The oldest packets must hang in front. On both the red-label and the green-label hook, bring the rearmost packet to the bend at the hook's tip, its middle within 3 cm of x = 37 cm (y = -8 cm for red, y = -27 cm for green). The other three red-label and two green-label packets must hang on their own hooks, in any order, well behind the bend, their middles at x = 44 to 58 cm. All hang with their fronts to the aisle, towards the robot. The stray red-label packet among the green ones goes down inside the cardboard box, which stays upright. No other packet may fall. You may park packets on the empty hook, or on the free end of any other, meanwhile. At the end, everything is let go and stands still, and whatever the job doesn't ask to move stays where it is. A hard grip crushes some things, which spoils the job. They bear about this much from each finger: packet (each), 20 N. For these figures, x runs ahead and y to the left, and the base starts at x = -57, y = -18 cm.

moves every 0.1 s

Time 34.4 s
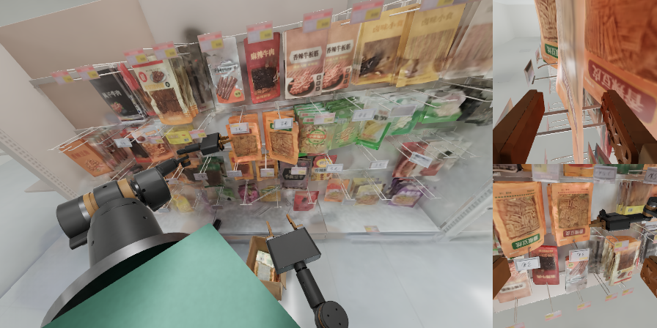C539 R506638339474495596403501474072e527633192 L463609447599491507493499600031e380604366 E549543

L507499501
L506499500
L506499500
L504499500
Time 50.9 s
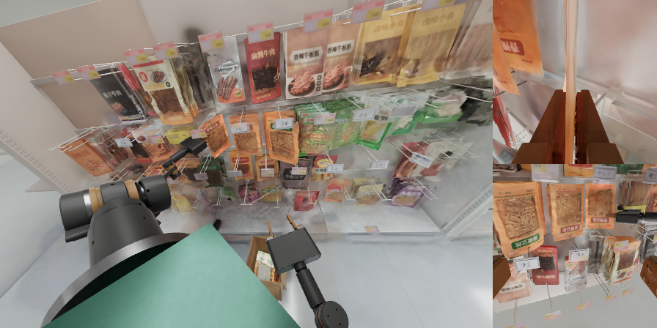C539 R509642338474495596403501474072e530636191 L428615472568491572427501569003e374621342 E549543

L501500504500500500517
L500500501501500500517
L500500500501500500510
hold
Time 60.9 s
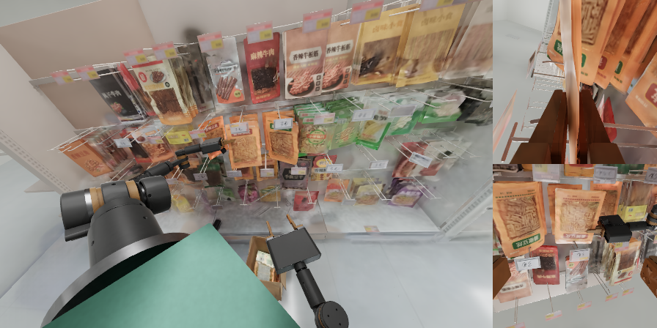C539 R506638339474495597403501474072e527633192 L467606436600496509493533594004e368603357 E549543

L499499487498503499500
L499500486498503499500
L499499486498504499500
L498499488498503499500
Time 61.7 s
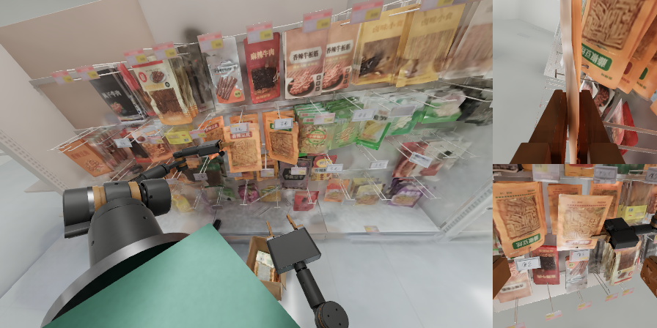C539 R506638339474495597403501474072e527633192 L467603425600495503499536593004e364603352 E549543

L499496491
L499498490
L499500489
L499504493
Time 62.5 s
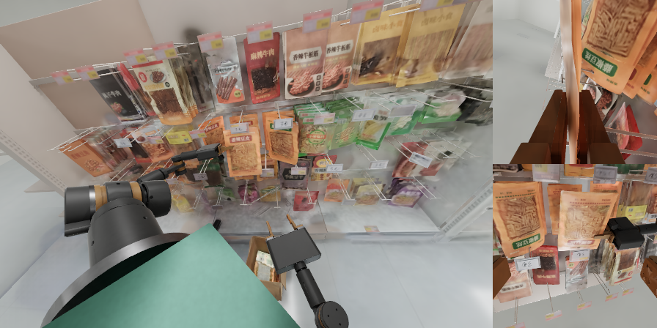C539 R506638339474495597403501474072e527633192 L466606420600495504498536593004e363605347 E549543

L500508498
L499507499
L499506499
L500506499
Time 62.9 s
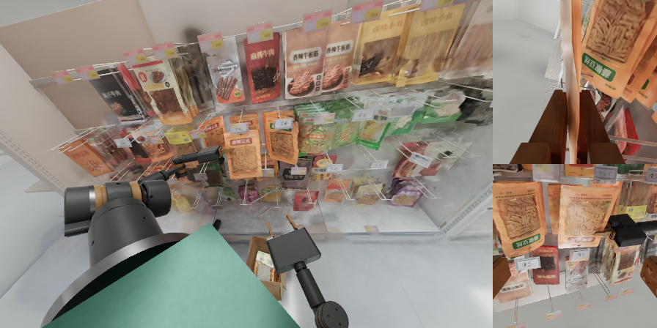C539 R506638339474495597403501474072e527633192 L466609420600495503499536593004e363606347 E549543

L500506499
L499505499
L499504499
L500504499
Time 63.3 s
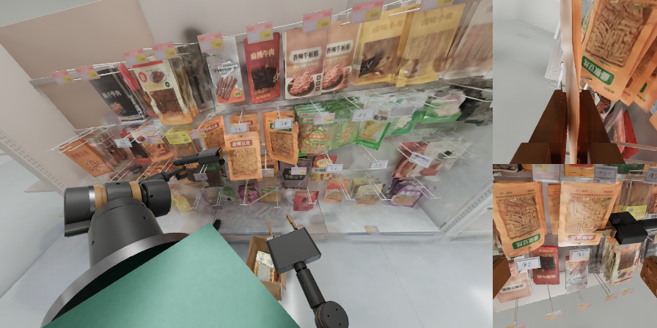C539 R506638339474495597403501474072e527633192 L466612419600495503498536593004e363607346 E549543

L500503499
L500503499
L500503500
L500502500
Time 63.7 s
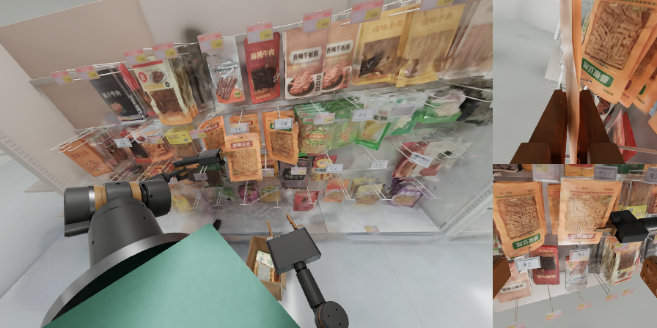C539 R506638339474495597403501474072e527633192 L466613419600495504498536593004e364608346 E549543

L500502499
L499502499
L499502500
L500502500
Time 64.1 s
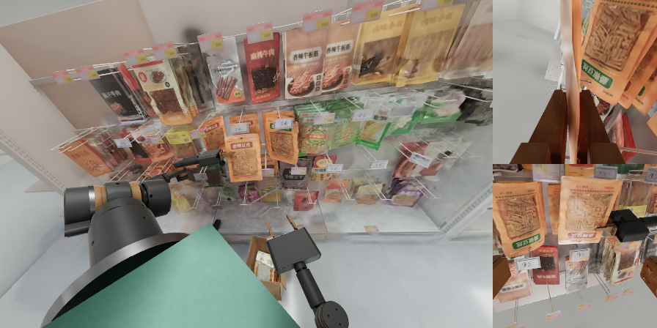C539 R506638339474495597403501474072e527633192 L466614419600495503498536593004e364608346 E549543

L500502499
L500503499
L500503500
L500502500
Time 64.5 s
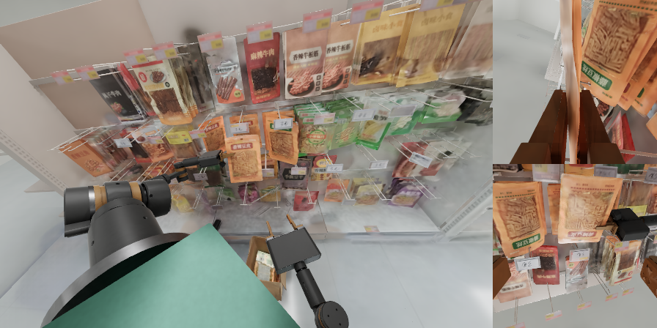C539 R506638339474495597403501474072e527633192 L466615419600495504498536593004e364608346 E549543

L500502499
hold
hold
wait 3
L494502502e500499501
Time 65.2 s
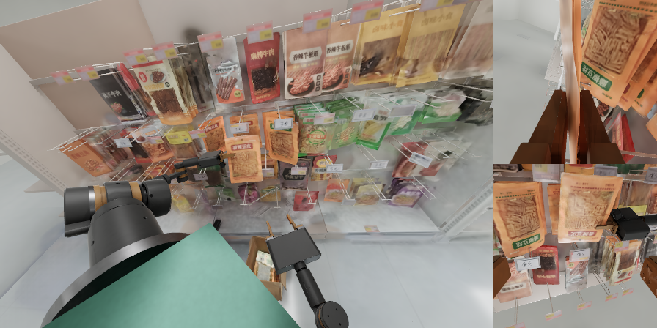C539 R506638339474495597403501474072e527633192 L466616419600495503499536593004e364608345 E549543

L480506505e498496501
L462510508499501501500e495493501
L446511510e494490502
L436507510e492488502
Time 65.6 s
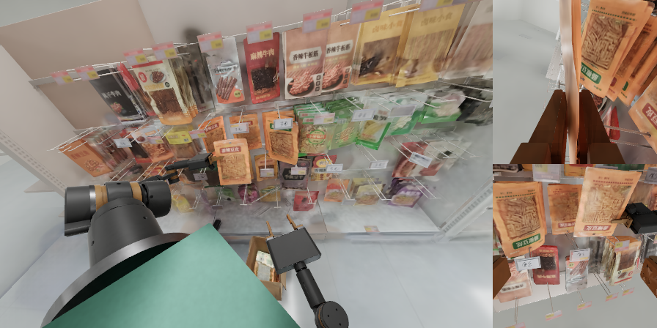C539 R506638339474495597403501474072e527633192 L447620421600495502500537593004e362606346 E549543

L431503506e492487502
L433498503e492487502
L440494500e494489502
L454492498500499499500e495491501
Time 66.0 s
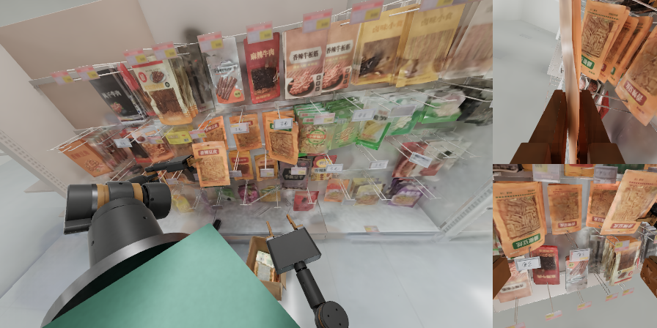C539 R506638339474495597403501474072e527633192 L420618422600495502500537593004e359601347 E549543

L472494499e497495500
L490499500e499498500
hold
hold
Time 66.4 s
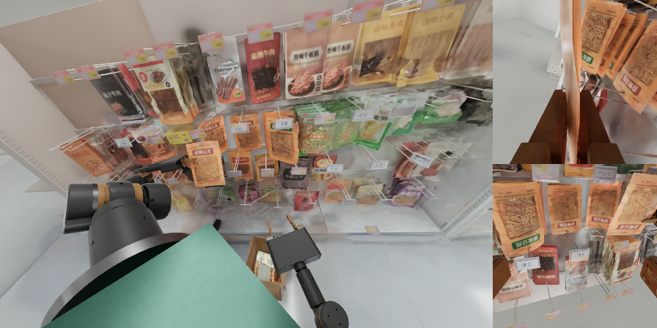C539 R509642338474495596403501474072e530636191 L417621420600494503499537593004e361603346 E549543

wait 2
L501485504501502499500
L503471508501505498500
L502478506501504499500
L501489503
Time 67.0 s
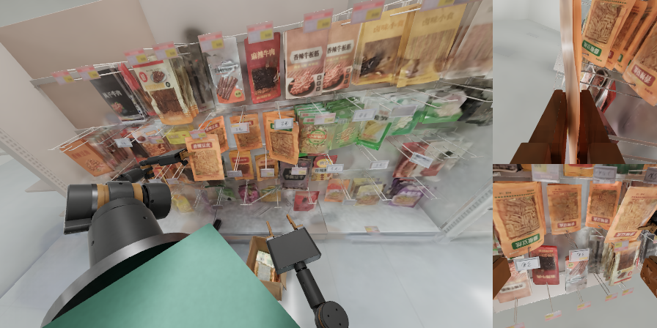C539 R509642338474495596403501474072e530636191 L418613422600493498504536593004e362600350 E549543

L500493502
L500493502
L500491504
L500489506
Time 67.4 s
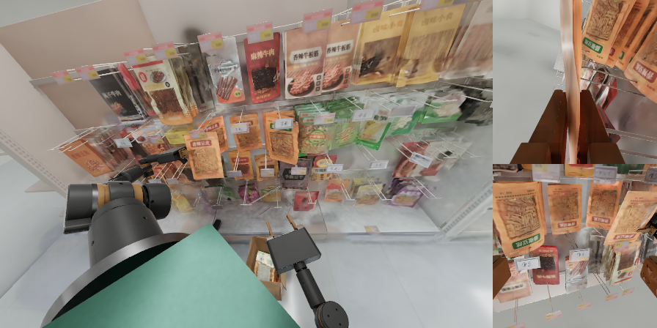C539 R506638339474495597403501474072e527633192 L416606425600493498505536593004e360595353 E549543

L501490508
L501493509
L501497508
L501500506
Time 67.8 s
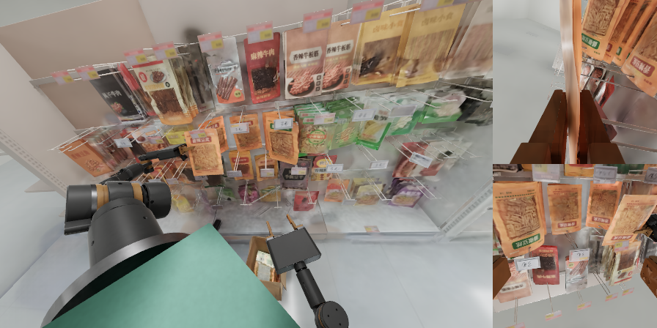C539 R506638339474495597403501474072e527633192 L417604428600493498504536593004e361593356 E549543

L500500503
L500502502
L500504501
L500503500
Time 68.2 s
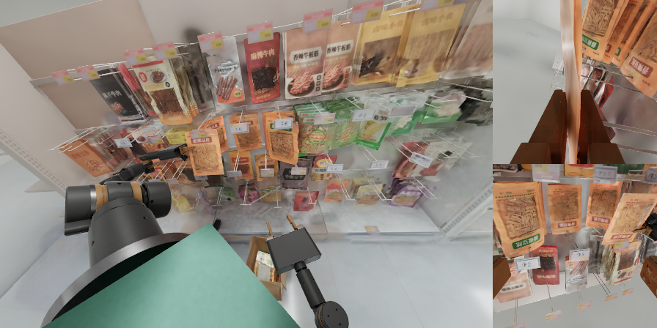C539 R506638339474495597403501474072e527633192 L417605429600493498505536593004e362593357 E549543

L500503500
L500502500
L500502500
L499502500
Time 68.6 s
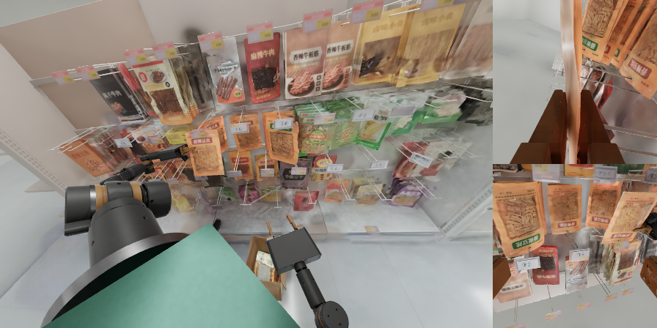C539 R506638339474495597403501474072e527633192 L417606429600493498504536593004e362593357 E549543

L499502500
L500502500
L500502500
L500502500
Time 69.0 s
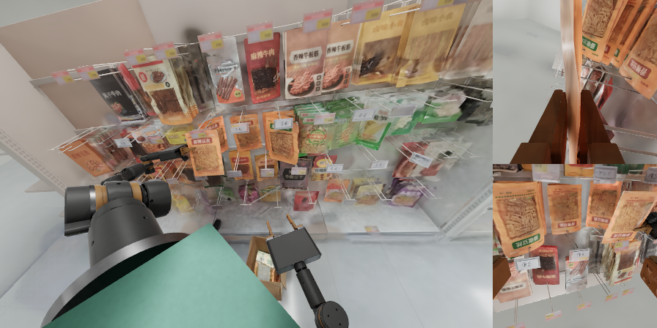C539 R506638339474495597403501474072e527633192 L417606429600493498505536593004e363593358 E549543

L500501501
L500501502
L501501503
L501500502
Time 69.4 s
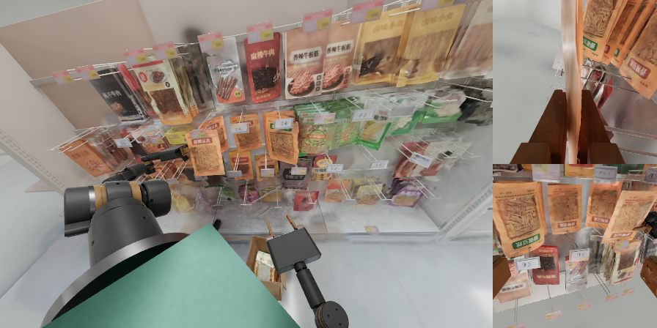C539 R506638339474495597403501474072e527633192 L417606430600492498505536593004e364593359 E549543

L501499502
L500500502
L500500502
hold
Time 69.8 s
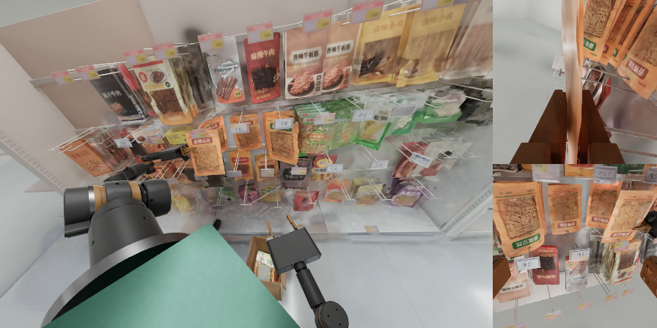C539 R506638339474495597403501474072e527633192 L417607430600492498505536593004e364593360 E549543

hold
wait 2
L501502503
L502504505499499500500
L503502509500497501500
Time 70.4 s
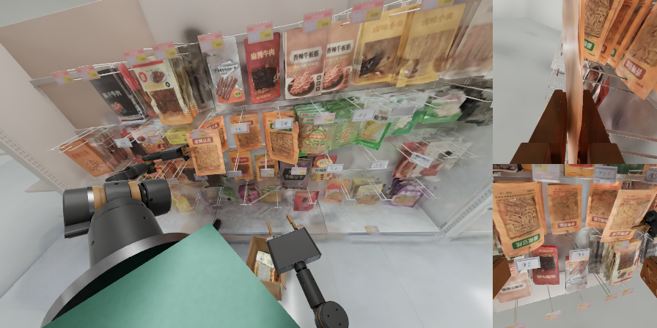C539 R506638339474495597403501474072e527633192 L417607432600493499503536593004e365593361 E549543

L502501513501496502500
L501500514502496502500
L502500514502495501500
L502501513501495501500
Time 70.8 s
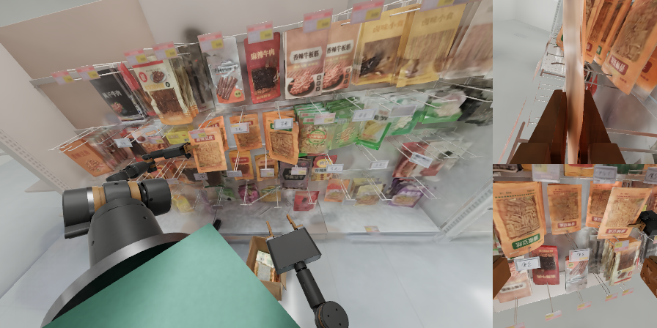C539 R506638339474495597403501474072e527633192 L418608438600495505497534594004e366593362 E549543

L501501508501497501500
L501501508504498501500
L501502512506497501500
L502501514507496500500
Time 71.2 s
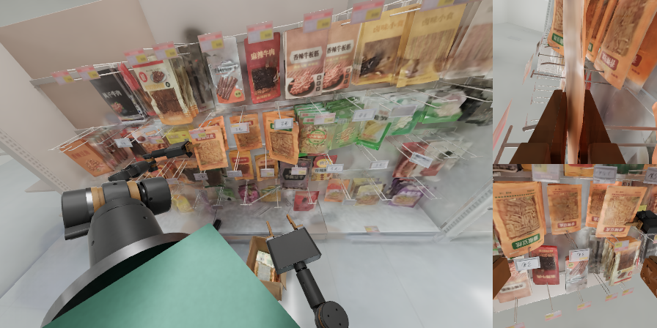C539 R506638339474495597403501474072e527633192 L419609443599496511491527596004e367593363 E549543

L501501511505497500500
L502501510506495501500
L503502513508492501500
L501502508506494500500
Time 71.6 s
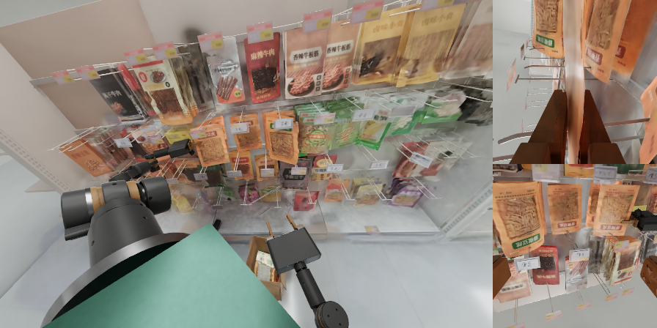C539 R506638339474495597403501474072e527633192 L420609448598496519482518597004e367595361 E549543

L501501509506493501500
L502502512508490501500
L502502508506492500500
L502503508506492500500
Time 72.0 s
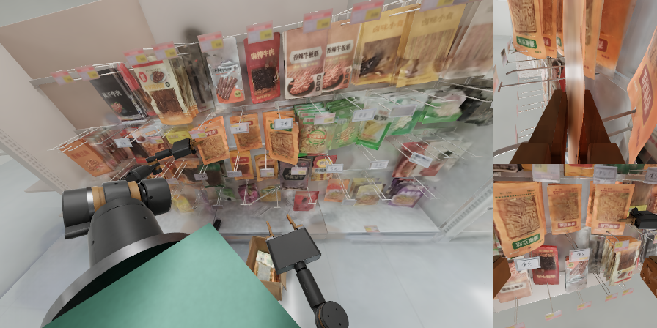C539 R506638339474495597403501474072e527633192 L420610452595495529471509595004e365599356 E549543

L503502511508490500500
L502501509505492500500
L503501509504491500500
L504502511504488500500
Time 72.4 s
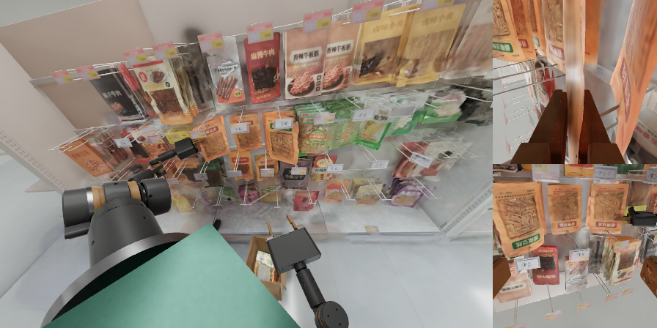C539 R506638339474495597403501474072e527633192 L422611458589492545455500589004e365605349 E549543

L504500510502487499500
L504501510500487499500
L503502509500485500500
L504500507501484500500
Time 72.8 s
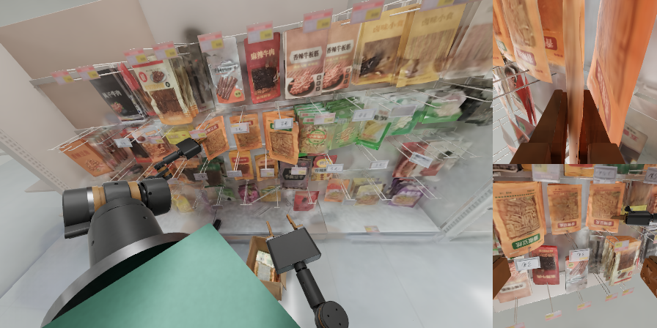C539 R506638339474495597403501474072e527633192 L424611463577492563436499577004e366613341 E549543

L504500505500491499500
L503500504
L502500503500500500516
L501500501500500500516
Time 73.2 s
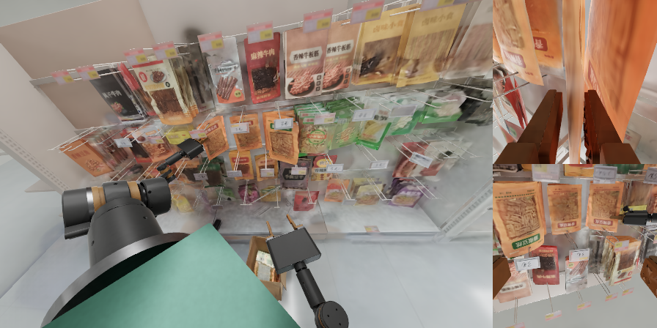C539 R506638339474495597403501474072e527633192 L424612464574491567433500574015e367616338 E549543

L500500500500500500509
hold
hold
hold
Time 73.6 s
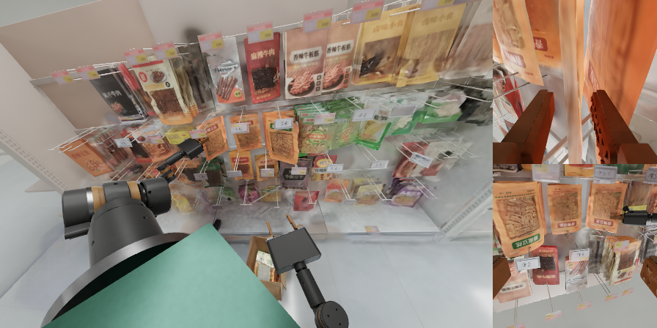C539 R506638339474495597403501474072e527633192 L425612464574491567433500574020e367616338 E549543

L495500496
L491501492
L490502491
L489502490
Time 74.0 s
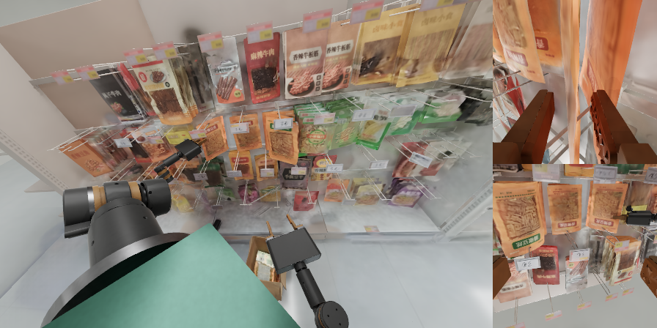C539 R506638339474495597403501474072e527633192 L421612461573491567432500574020e366616335 E549543

L489501491
L489502491
L490501491
L491502492
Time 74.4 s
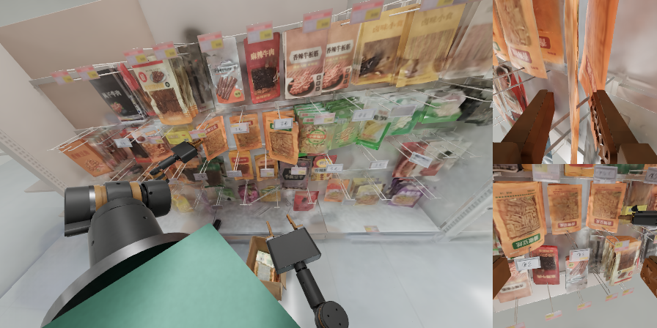C539 R506638339474495597403501474072e527633192 L417612458573491567432500574020e363616331 E549543

L494501495
L496489480500500500539
L497478464500500500539
L498487476500501500529
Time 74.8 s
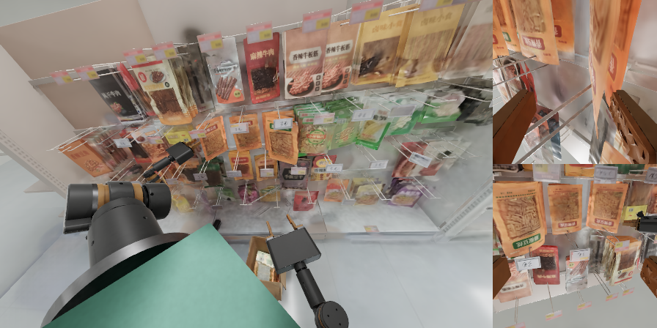C539 R506638339474495597403501474072e527633192 L416607449574491567433500574040e360615323 E549543

L497499494500500501518
L499500500500500500507
hold
hold
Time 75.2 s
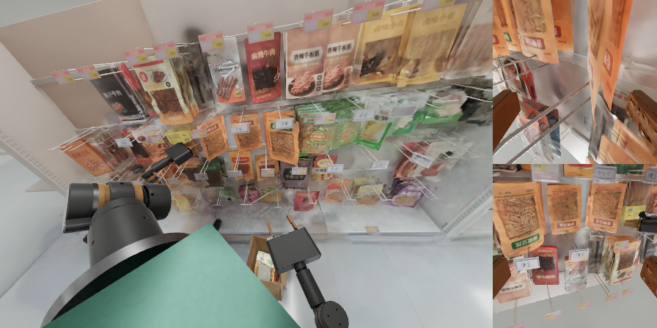C539 R509642338474495596403501474072e530636191 L416611446573491567432500574058e362619320 E549543

hold
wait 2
L505502499e503504499
L518508498e512514498
L533511497e523523499
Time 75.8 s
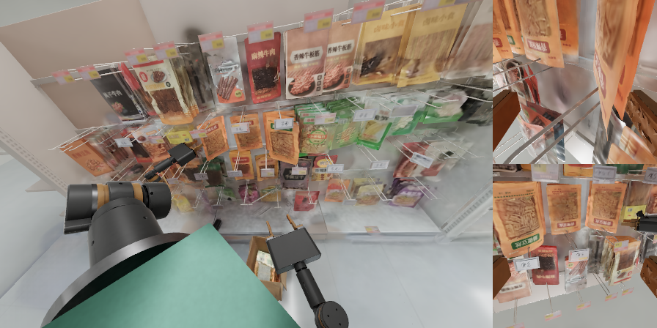C539 R509642338474495596403501474072e530636191 L420612446574491567433499574058e363621320 E549543

L542510498e531528501
L545507499e535528503
L540503499e532523504
L526499500e521514504
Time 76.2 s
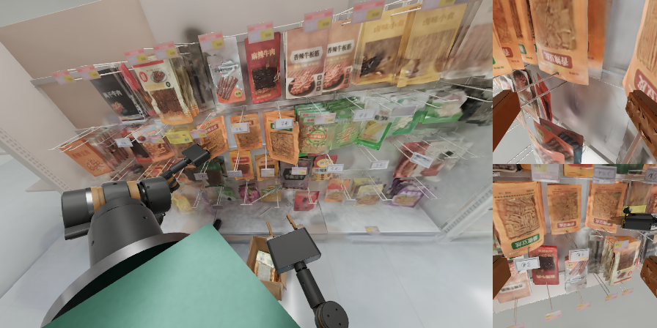C539 R509642338474495596403501474072e530636191 L439616445574491567433500574058e377632320 E549543

L510498501e509505503
hold
hold
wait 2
L506498506501501499500e501499508
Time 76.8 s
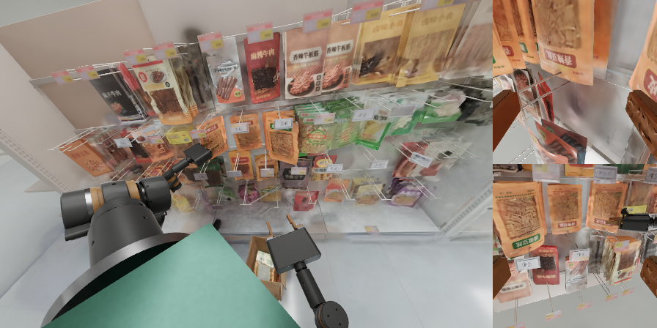C539 R506638339474495597403501474072e527633192 L439612447574490567433500574058e377629324 E549543

L521496521502501498500e503495525
L536495537e504489542
L541499542e506485549
L539502537499501502500e506483545
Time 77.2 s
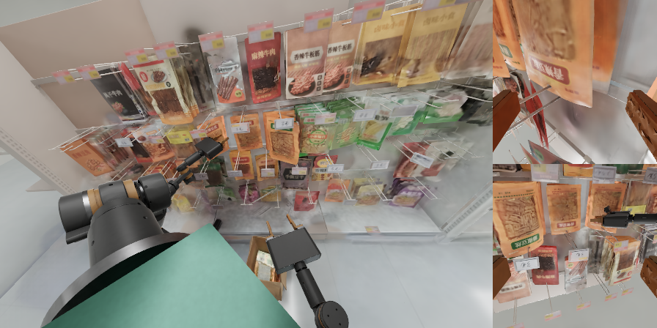C539 R509642338474495596403501474072e530636191 L455616460574489567433500574058e381629337 E549543

L525503524e505488529
L510499509e502495511
L503500501
hold
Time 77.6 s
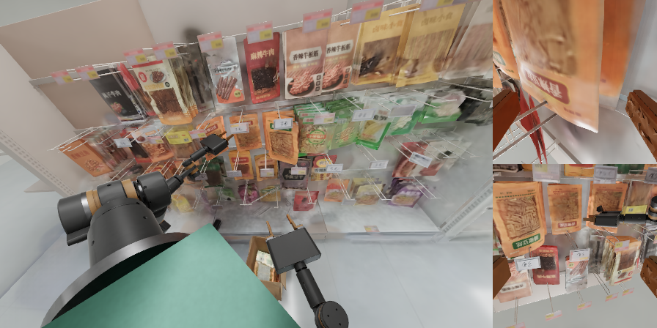C539 R506638339474495597403501474072e527633192 L458612466574490566434500575058e380623345 E549543

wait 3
L505499504
L509498507
L511497508
L511498508500500501500
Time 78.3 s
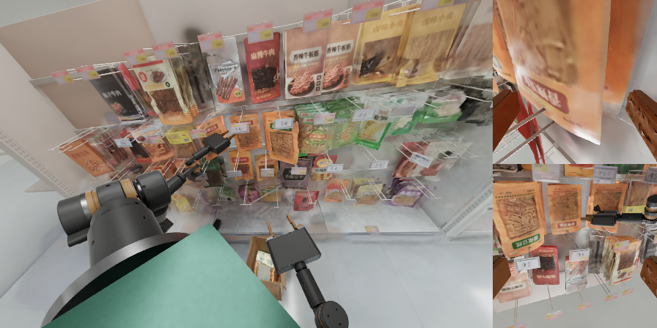C539 R506638339474495597403501474072e527633192 L461612469574490566433500575058e382623348 E549543

L509498507
L509497507
L510498508
L510498508
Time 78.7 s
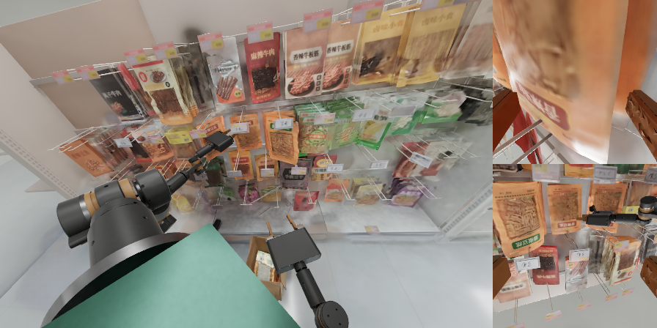C539 R506638339474495597403501474072e527633192 L465611472574491566433500575058e385622351 E549543

L509498508
L507498507
L506498505
L503499499500503500491
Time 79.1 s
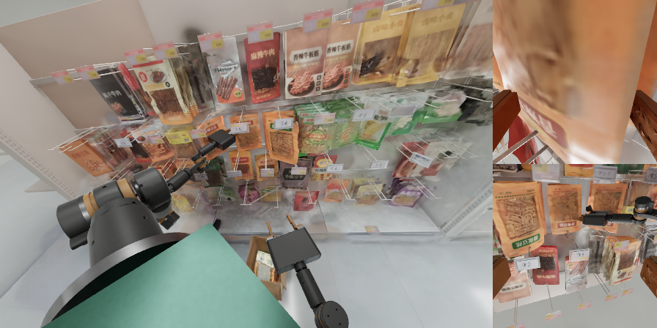C539 R506638339474495597403501474072e527633192 L468611474574491566433500575058e387621354 E549543

L501499494500505500491
L500499495500504500500
L501500495500504500492
L501500494500504500493
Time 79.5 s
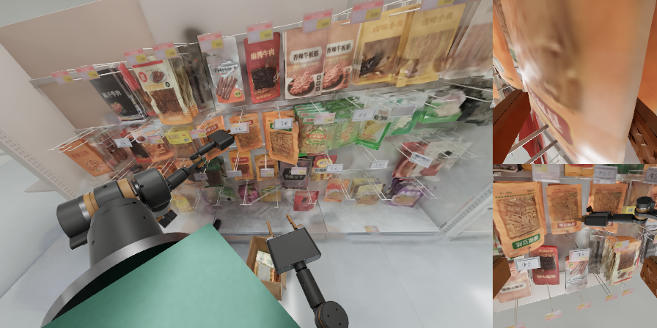C539 R506638339474495597403501474072e527633192 L468610472579491561439499579045e385619355 E549543

L501500495500504500500
L501500498
L501500498500502500492
L502500496500503500492
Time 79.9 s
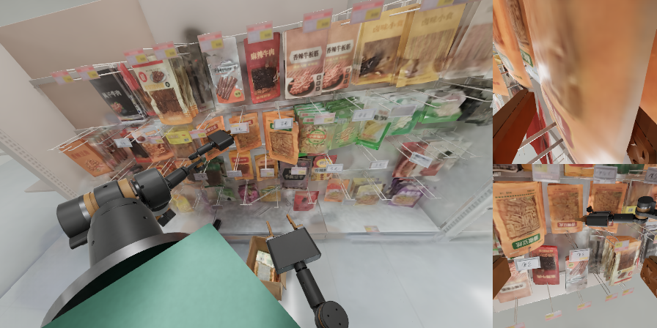C539 R506638339474495597403501474072e527633192 L469610470582491557443499582039e384618356 E549543

L502500496500504500500
L501500497500503500500
L501500498
L501499498500502500489
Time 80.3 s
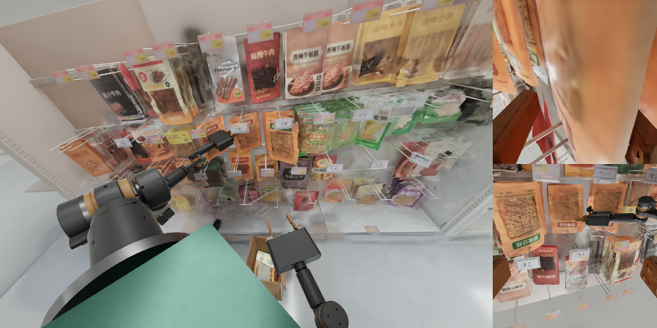C539 R506638339474495597403501474072e527633192 L470611469584491554446499584034e384617357 E549543

L501499498500503500489
L502500499500503500495
L502500498
L501499498500502500500
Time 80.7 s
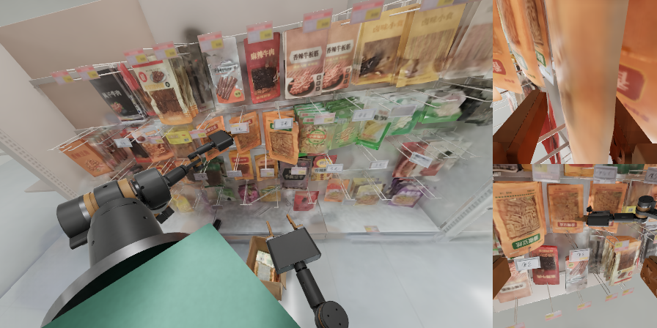C539 R506638339474495597403501474072e527633192 L470611468586491550449499586027e383615358 E549543

L501500498
L502500499499502500486
L502500499499503500486
L502500499500503500494
